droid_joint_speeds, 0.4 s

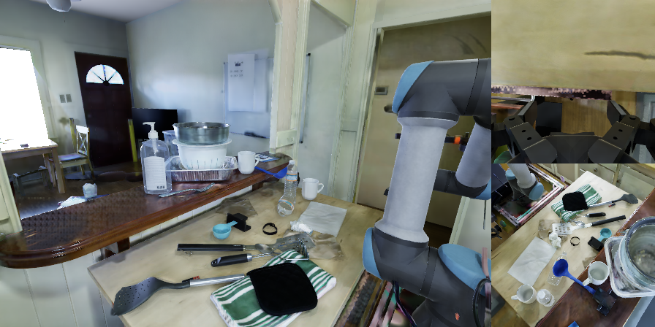R joints -268 -80 126 -126 -79 -90, 193 -392 4, 19 20 -96, 3 -98 -19, 84. Camera 93 646 525, 62 -73 -28, -76 -65 2

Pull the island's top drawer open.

[0.02, 0.08, -0.12, 0.09, -0.01, 0.01, 0.00]
